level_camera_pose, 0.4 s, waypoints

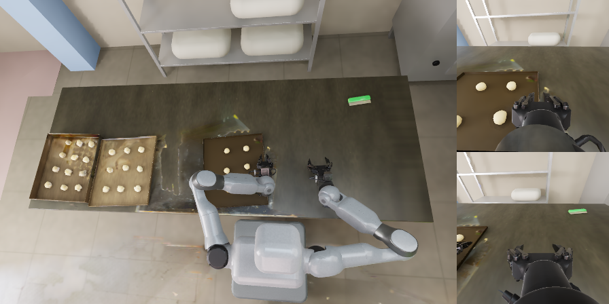R 279 1616 527, -4 57 82, 100 0 4, 88. L -20 1678 584, -3 57 82, 100 0 4, 29. Camera 1725, -13 93 34, 99 14 0
R570904382496557582600500504088 L495920396497557582600500504029

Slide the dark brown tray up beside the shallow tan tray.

R570904382496557582600500504089 L495929396497558582600500504030
